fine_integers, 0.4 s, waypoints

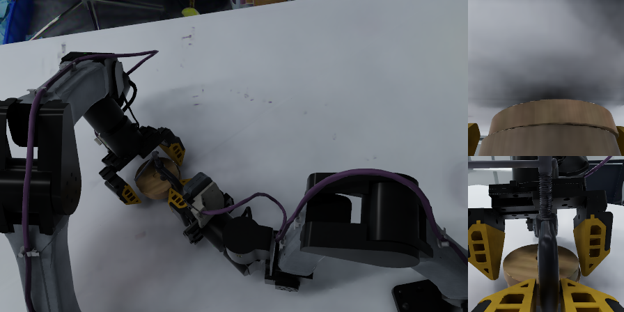R 260 117 56, 82 56 -7, 56 -83 1, 13. L 301 157 28, -47 -38 -80, 59 -81 4, 92. Camera -59 79 806, 44 -8 -90, -19 -98 0
26013,11712,5585,-19558,-6118,-18256,1272,30092,15693,2824,26493,8402,-8658,9233

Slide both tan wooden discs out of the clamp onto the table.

25756,11582,4722,-19763,-6376,-17882,0,30495,15468,2575,26542,8198,-8380,9299
